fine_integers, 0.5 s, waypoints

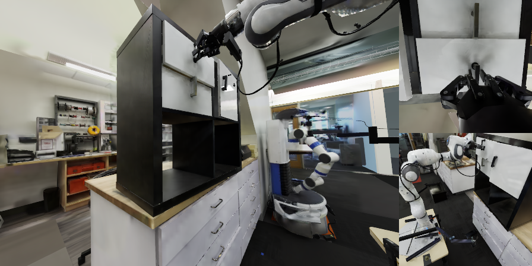R 711 40 659, 98 -4 -20, 5 100 4, 31. Camera 391 519 265, 56 -82 5, -82 -57 -5
71085,4022,65897,704,17712,-2,3137

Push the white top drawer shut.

73209,3827,66387,680,17518,0,3070
